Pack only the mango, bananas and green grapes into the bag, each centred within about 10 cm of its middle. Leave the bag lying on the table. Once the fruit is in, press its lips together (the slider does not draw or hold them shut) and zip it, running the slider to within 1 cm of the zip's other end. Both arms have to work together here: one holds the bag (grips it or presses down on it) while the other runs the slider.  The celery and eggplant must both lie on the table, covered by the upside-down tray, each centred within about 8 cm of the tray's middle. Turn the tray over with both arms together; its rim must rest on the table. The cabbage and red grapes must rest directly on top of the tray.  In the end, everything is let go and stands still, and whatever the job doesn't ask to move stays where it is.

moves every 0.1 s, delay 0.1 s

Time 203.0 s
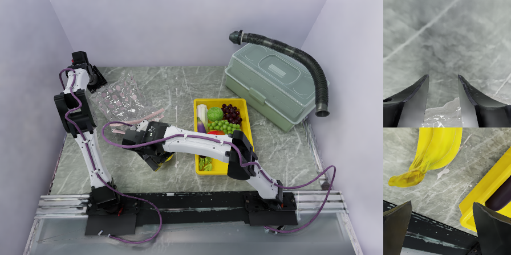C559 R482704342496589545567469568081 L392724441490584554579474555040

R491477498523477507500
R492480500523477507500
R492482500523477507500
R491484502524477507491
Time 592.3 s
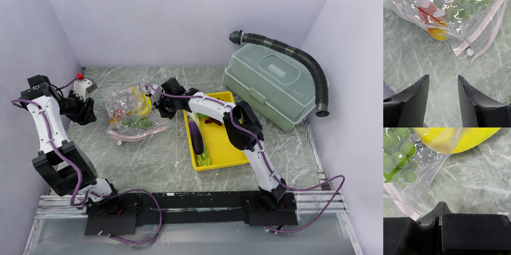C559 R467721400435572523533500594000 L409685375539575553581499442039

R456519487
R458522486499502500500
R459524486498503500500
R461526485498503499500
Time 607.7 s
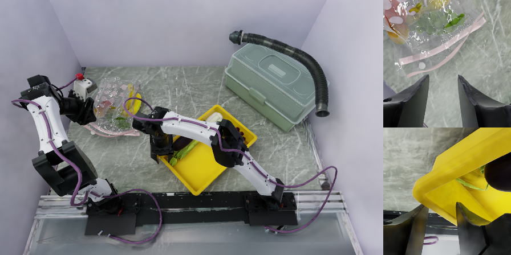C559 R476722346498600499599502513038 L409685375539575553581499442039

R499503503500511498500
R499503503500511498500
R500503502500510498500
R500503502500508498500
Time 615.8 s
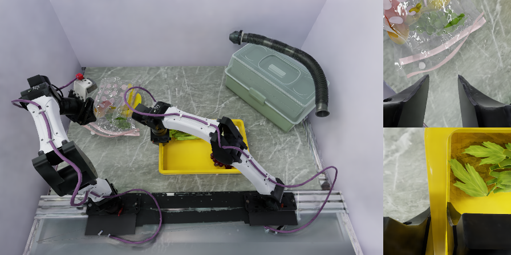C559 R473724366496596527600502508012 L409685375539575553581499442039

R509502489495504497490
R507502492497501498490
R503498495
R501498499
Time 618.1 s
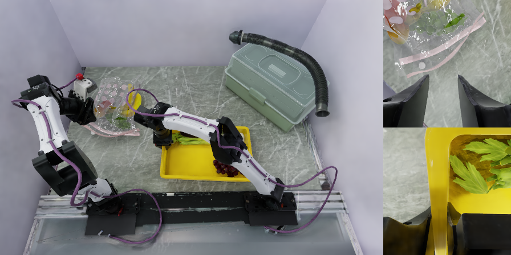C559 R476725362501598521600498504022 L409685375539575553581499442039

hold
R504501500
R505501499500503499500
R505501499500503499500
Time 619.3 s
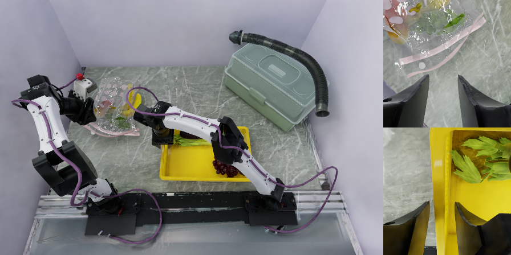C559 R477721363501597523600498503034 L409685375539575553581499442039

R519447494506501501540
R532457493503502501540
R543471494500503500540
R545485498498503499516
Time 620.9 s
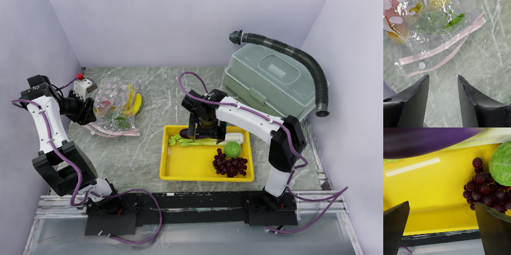C559 R523703362505597522599498486087 L409685375539575553581499442039

R527500500496498502500
R536503498494498501500
R528503499495498501500
R525501499496498502500
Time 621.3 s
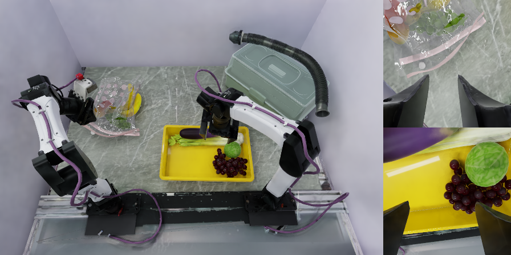C559 R533702363505598520598499482087 L409685375539575553581499442039

R521502497496497502500
R523504497495497501500
R522503499495498501500
R516502499496497502500
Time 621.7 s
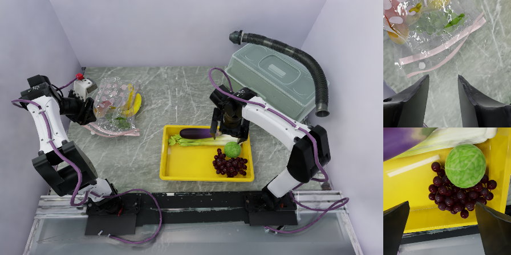C559 R541702363505598520598499481087 L409685375539575553581499442039

R510504497495496501500
R508504496495496501500
R506503497496496501500
R507504497496496501500
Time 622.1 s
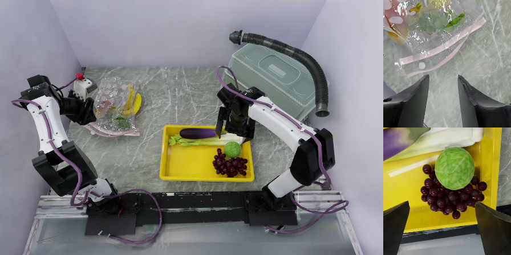C559 R545702363504598519598499480087 L409685375539575553581499442039

R507503497496496501500
R507503497496497501500
R506504497495497501500
R504505496495497501500
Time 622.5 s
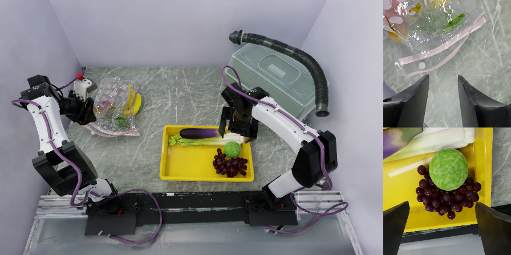C559 R548701363504598519598500480087 L409685375539575553581499442039

R501504496495496501500
R499504496496496501500
R498504496496496501500
R498504497496497501500
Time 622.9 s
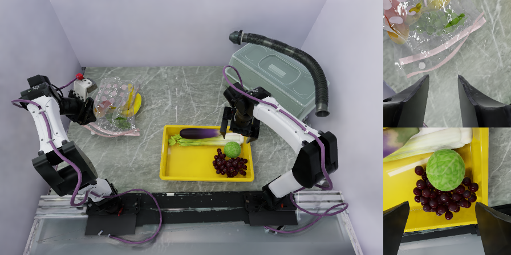C559 R549701363504598518598500480087 L409685375539575553581499442039

R498504497496497501500
R498504498496497501500
R499504498497498500500
R499504499497499499500
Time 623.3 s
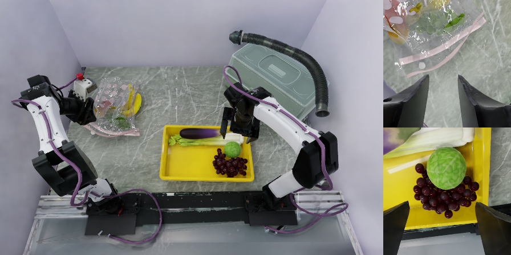C559 R548701362502599517598501482087 L409685375539575553581499442039

R500503499
R500502500
hold
R499498501
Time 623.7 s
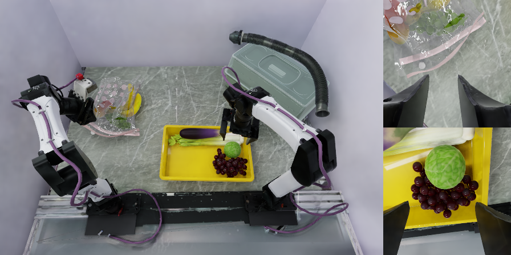C559 R548703362503599514599499483087 L409685375539575553581499442039

R499498502
R499498502
R499498502
R499498502
R499498502
R500498502
R500498502
R500498502
R499498502
R499499502
R500499501
hold
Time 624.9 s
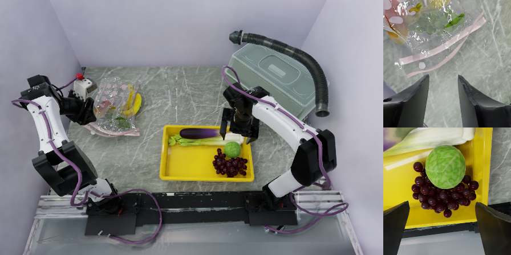C559 R548702362503599514599499483087 L409685375539575553581499442039

hold
R502512501
R503524502
R504534502
R505542500
R503540501
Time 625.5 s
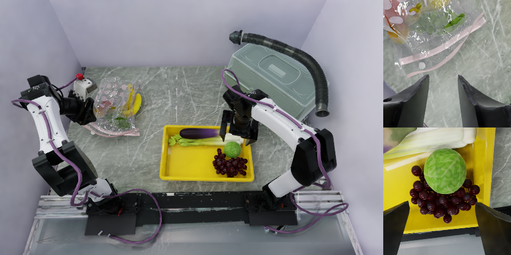C559 R549708362504599514598499482087 L409685375539575553581499442039

R501538503
R500528504
R501526503
R501523502
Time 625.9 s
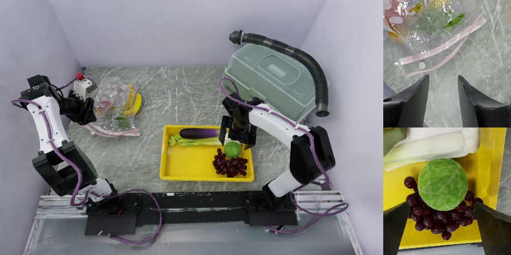C559 R549716362503599514598500482087 L409685375539575553581499442039

R502525500
R503522499
R503520499
R503518498
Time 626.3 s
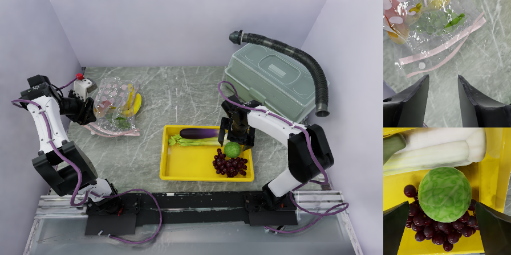C559 R548720363503599515598500482087 L409685375539575553581499442039

R504519497
R504519496
R504520496
R504517497
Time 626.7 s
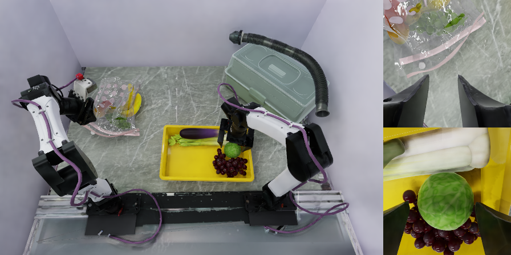C559 R548723363502599516598500482087 L409685375539575553581499442039

R504514496
R504511496
R505510496499499499460
R505509495499499499460
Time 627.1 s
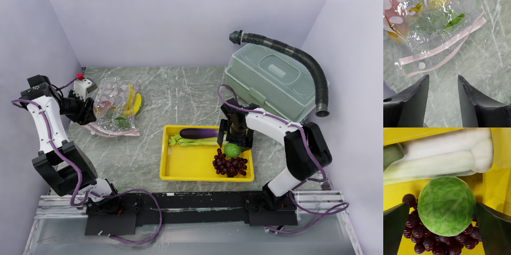C559 R548724364502599516598501482082 L409685375539575553581499442039

R505509494498499499460
R504508494498499499460
R504507494498499499460
R504506494498499499460
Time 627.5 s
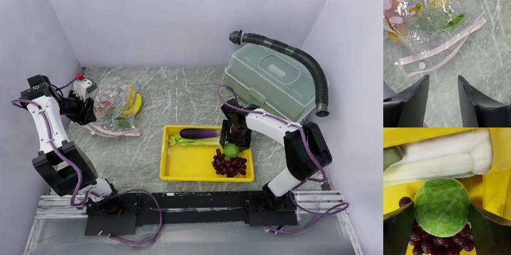C559 R548725364502599516598501482070 L409685375539575553581499442039

R504506494
R504506494
R504506494
R504507494
R504506494
R504506494
R504506494
R504506494
R504506494
R504506494
R504492494
R504477494
R509455493
R513434494
R525437491500494500490
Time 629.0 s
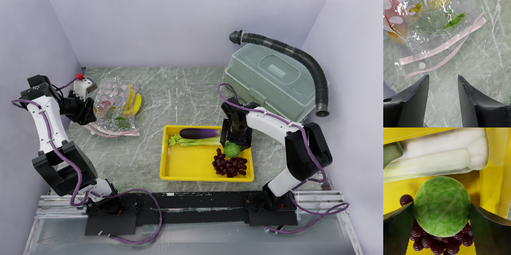C559 R549718364503599515598500482070 L409685375539575553581499442039

R537452485499490500490
R546471478497485499490
R547484476495483499490
R545492477496481500490
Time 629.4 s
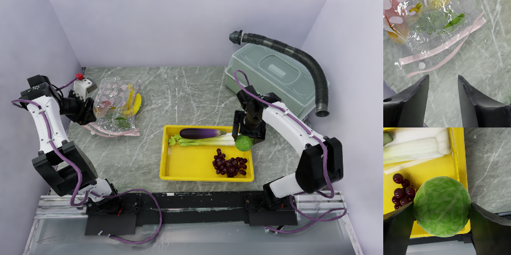C559 R562705363502598518599500487070 L409685375539575553581499442039

R544498476496480500490
R531499480497483501490
R530499483498482502490
R531499484498482502490
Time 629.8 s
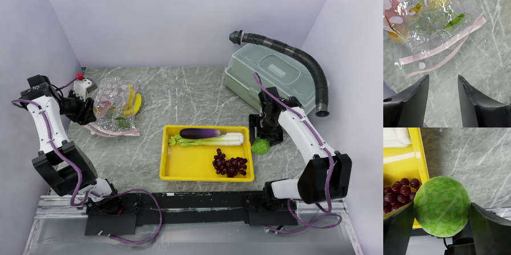C559 R575705359502599517600498498070 L409685375539575553581499442039

R538500482498481502490
R529499484498484502490
R526505485499482502490
R526511486499481503490
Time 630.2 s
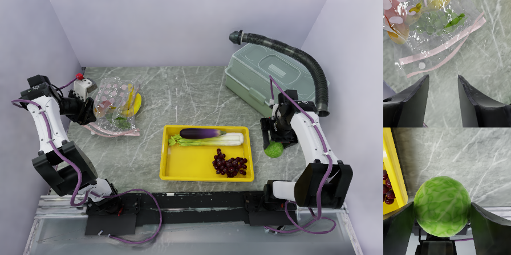C559 R587705356501599516600498508070 L409685375539575553581499442039

R530516485499481503490
R523525491501485503490
R510530499503487503490
R500533503504490503490
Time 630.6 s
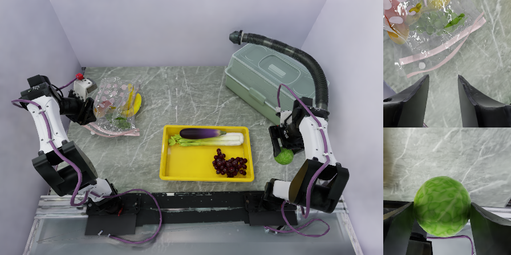C559 R596712351499599510598499518070 L409685375539575553581499442039

R498526507505493503490
R498521510506495502490
R498518510505497502490
R497517508504498503490
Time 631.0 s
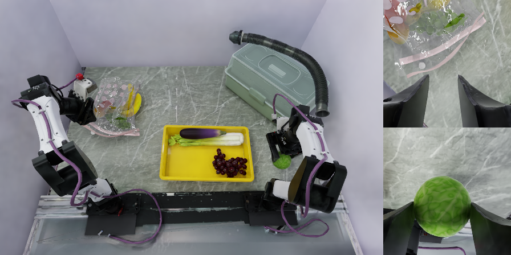C559 R596719351498599512597499522070 L409685375539575553581499442039

R496514506503498503490
R496511506503498503490
R495510505503498503490
R495511504502499503490
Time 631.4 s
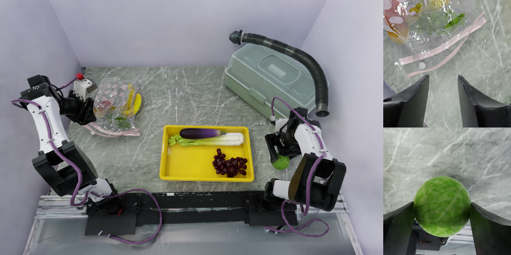C559 R597723352498599513597499523070 L409685375539575553581499442039

R495512503502499503490
R495512503502499503490
R495508503502499503490
R495505503502499503490
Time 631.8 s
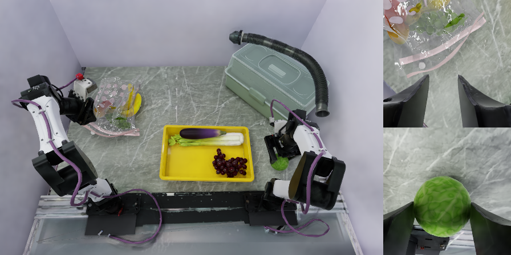C559 R597725351498599513597499523070 L409685375539575553581499442039

R495504504502499503519
R495504503502499503519
R495504503502499503518
R495503502501499503500
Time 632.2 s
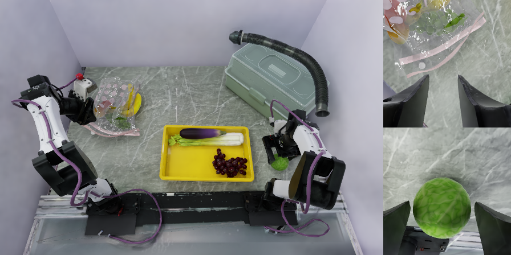C559 R597726352498599514597498523087 L409685375539575553581499442039

R495502502501499503500
R496501501
R497501500
R498500500
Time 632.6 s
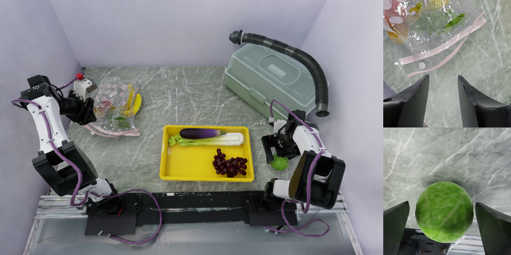C559 R596727352496599515597501524088 L409685375539575553581499442039

hold
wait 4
R501484500
R501469500
R498451500
